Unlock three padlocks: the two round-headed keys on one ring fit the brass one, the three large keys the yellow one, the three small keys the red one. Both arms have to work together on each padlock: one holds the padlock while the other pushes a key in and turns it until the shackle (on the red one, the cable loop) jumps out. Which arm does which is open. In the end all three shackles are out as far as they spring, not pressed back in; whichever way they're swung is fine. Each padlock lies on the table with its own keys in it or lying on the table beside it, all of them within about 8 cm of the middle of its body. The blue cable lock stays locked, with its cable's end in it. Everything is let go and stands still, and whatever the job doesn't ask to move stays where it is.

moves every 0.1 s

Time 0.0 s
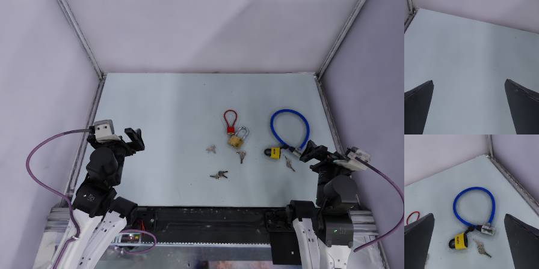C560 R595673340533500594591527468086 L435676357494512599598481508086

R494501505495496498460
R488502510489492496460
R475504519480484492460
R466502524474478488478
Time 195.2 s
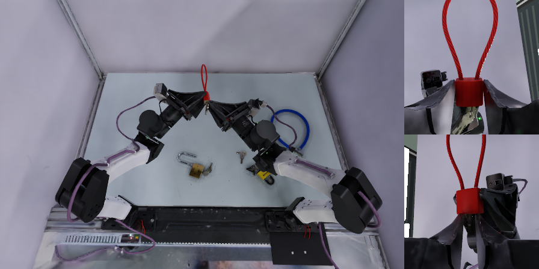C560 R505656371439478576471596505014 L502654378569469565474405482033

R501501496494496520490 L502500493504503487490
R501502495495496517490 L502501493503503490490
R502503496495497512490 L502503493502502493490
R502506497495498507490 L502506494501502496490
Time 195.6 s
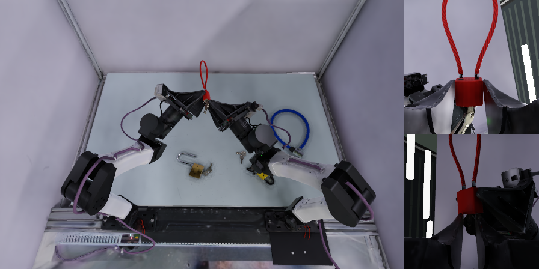C560 R504654370441469574457590503014 L502651377567460563465409479033

R502509498495498504490 L503509496
R502511499495499502490 L503511497
R502512500494499501490 L503513498
R502513500494499501490 L503513498
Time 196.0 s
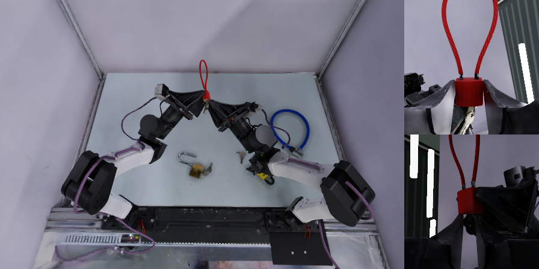C560 R504653370441468574455589503014 L502650376567458562463410478033

R502513500494500501490 L503514498
R502513500494500500490 L503514498
R502513501495500500490 L503514499
R502513501494500500490 L503514499
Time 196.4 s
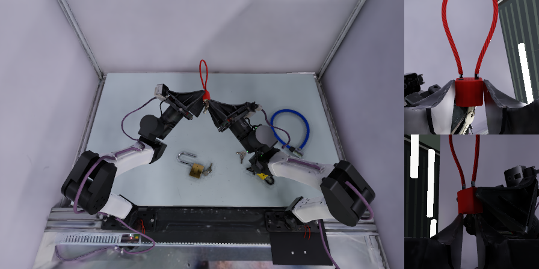C560 R504653370441468574455589503014 L502650376567458562463410478033

R502513501494500500490 L503514499
R502513501494500500490 L503514499
R502513501494500500490 L503514499
R502513501494500500523 L503514499
R502513501494500500523 L503514499
R502513501494500500521 L503514499
R500517501494500498500 L501510500
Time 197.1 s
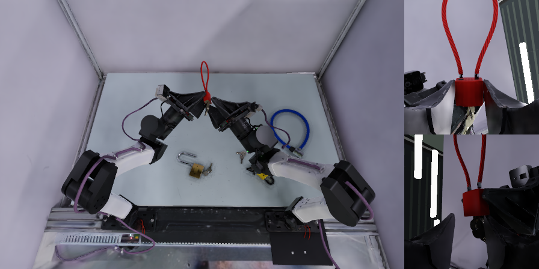C560 R505652370442466574453588503035 L503651376567459561464409479033

R500517501494500498500 L500510500
R500517501495500498500 L500510500
R500517501495500497500 L500510500
R501517498495500497500 L500510500
R501518494495500497500 L500510500
R503520484495500497500 L500510500
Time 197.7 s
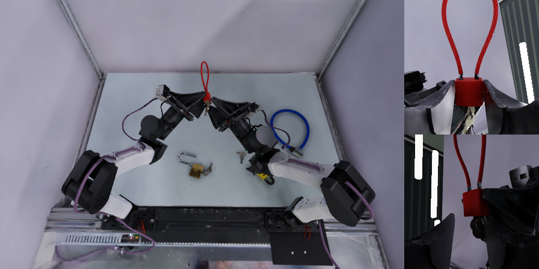C560 R505652370442466574453588503036 L503652375568459561464409479033

R505521475495499497500 L500510500
R506520472495499497500 L494517505498498506490
R505519472496498497500 L485523513498495512490
R511516475497497496500 L471536524497491524490
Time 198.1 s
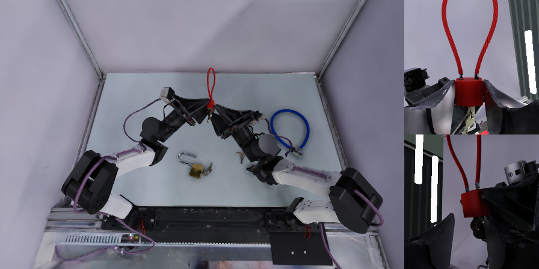C560 R507656364444470577454589501036 L506655370576463553468407480033

R518513476498496497500 L461548531496488535490
R524506479500496499500 L451558539496484542490
R525497481502495502500 L448566545494482546490
R510509484499492499500 L451568545494483547490
